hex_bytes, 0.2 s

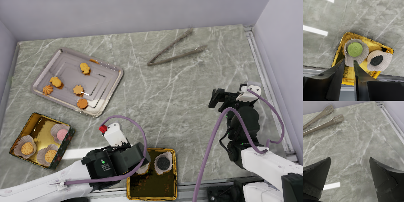R 264 672 317, 9 18 98, 99 8 -11, 83. L -83 710 87, 4 90 43, 91 -21 36, 22. Camera 790, -2 92 39, 100 2 0

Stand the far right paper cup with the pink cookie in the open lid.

8008008008008008000009D56BC73475D85675EBC3
